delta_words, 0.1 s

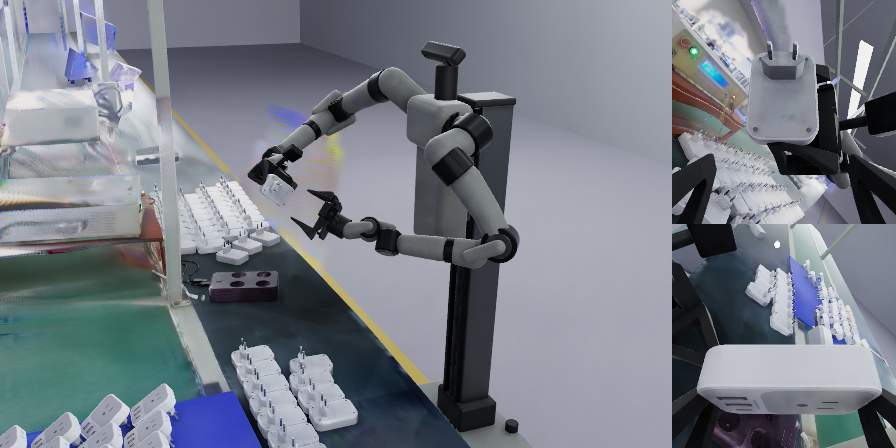R -161 572 1828, 19 19 -96, -70 -66 -27, 82. L -88 608 1807, -86 -36 36, 50 -74 46, 83. Camera 819, 0 34 94, 100 0 0

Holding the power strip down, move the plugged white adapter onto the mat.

R close 41 L left 20 up 9 away 5 tipaway 0 open 1
